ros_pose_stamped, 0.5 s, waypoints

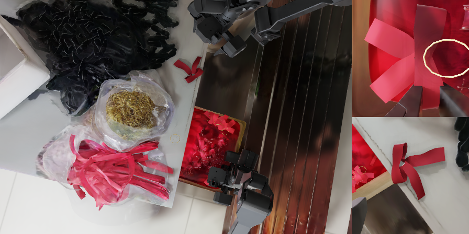R 176 -264 158, 28 39 -88, 81 -59 -1, 86. L 9 111 -206, 27 2 -96, -3 -100 -3, 8. Camera 182 84 1322, 2 -10 -99, -97 -23 0
right_pose: {position: {x: 0.1760, y: -0.2642, z: 0.1579}, orientation: {x: -0.864, y: -0.437, z: -0.220, w: 0.117}}
right_gripper: {position: 0.0860}
left_pose: {position: {x: 0.0092, y: 0.1105, z: -0.2056}, orientation: {x: -0.990, y: 0.017, z: -0.139, w: 0.011}}
left_gripper: {position: 0.0077}

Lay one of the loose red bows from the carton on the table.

right_pose: {position: {x: 0.1760, y: -0.2643, z: 0.1579}, orientation: {x: -0.864, y: -0.438, z: -0.220, w: 0.117}}
left_pose: {position: {x: 0.0381, y: 0.0778, z: -0.0341}, orientation: {x: -0.989, y: 0.062, z: -0.137, w: 0.005}}
left_gripper: {position: 0.0000}
